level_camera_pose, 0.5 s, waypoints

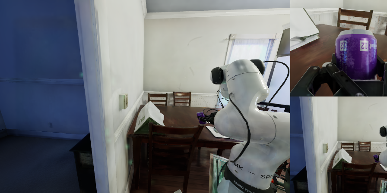R 582 412 933, -42 8 90, 90 -5 43, 64. Camera 570, 0 22 98, 100 -2 0
R645603483458508590590495543064

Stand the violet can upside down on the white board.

R695599466501478598600499499024
